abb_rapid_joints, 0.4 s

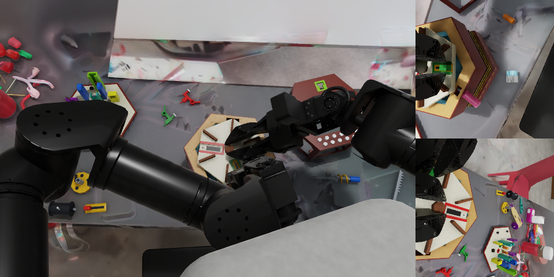R joints -41 -47 64 -102 -24 17 48, 377 -7 148, -6 77 -63, 100 9 1, 20. L joints -75 14 -116 -119 -47 47 -89, 322 -26 144, 32 11 -94, -34 94 -1, 15. Camera 151 56 914, 31 -2 -95, -5 -100 0
T_ROB_R: MoveAbsJ [-40.8,-46.6,64.0,-101.6,-24.4,17.4,48.3], vmax, fine, tool0;
T_ROB_R: g_MoveTo 19.5;
T_ROB_L: MoveAbsJ [-75.1,14.2,-115.9,-119.2,-46.6,47.4,-89.1], vmax, fine, tool0;
T_ROB_L: g_MoveTo 14.9;

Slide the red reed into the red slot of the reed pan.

T_ROB_R: g_MoveTo 0.0;
T_ROB_L: MoveAbsJ [-77.2,15.2,-113.7,-124.2,-46.1,49.2,-93.7], vmax, fine, tool0;
T_ROB_L: g_MoveTo 13.6;
